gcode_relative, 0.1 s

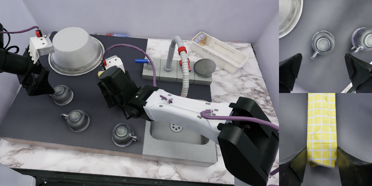R 357 95 117, 70 39 -61, 49 -87 1, 58. L 352 322 203, 32 -53 -78, -83 -56 4, 87. Camera 3 1 695, 52 1 -85, 1 -100 0

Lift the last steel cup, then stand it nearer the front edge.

T1 G91 G1 X0.0 Y0.0 Z0.0 A0.0 B0.0 C0.0 S76.9
T2 G91 G1 X-0.1 Y-0.5 Z-0.3 A0.0 B0.0 C0.0 S87.8
